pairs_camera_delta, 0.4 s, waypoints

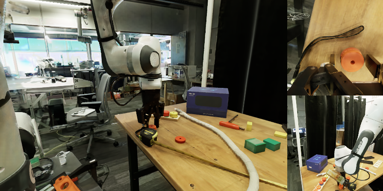R 32 131 616, 3 98 21, 71 -17 68, 51. Camera 276, -2 -98 -21

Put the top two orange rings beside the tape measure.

position x=-1 y=-59 z=-12 rotation rx=+0.2 ry=-0.2 rz=-0.1 grip=+26
